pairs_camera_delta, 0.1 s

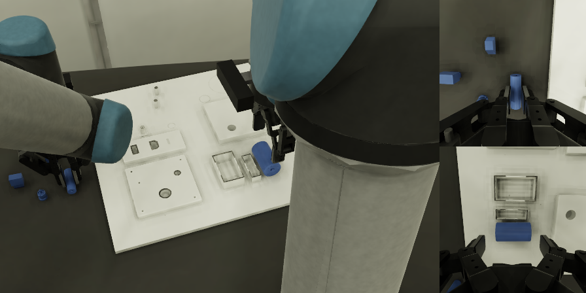R 84 -10 893, 0 68 73, -34 -69 64, 74. L -263 50 899, 0 68 73, 95 -24 22, 14. Camera 716, 0 -68 -73

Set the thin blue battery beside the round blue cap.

R: position x=-1 y=+4 z=+4 rotation rx=+0.0 ry=+0.0 rz=+0.1 grip=+1 | L: position x=+0 y=+0 z=+0 grip=+14
